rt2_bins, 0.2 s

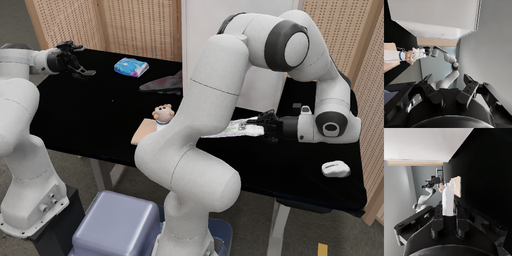R 429 -307 143, -5 97 -24, -2 -24 -97, 25. L 372 273 300, 2 -97 24, 0 24 97, 85. Camera -483 -463 936, 69 28 -66, 38 -93 0

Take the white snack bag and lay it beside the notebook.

0 128 129 115 125 128 128 181 128 128 128 128 128 128 0
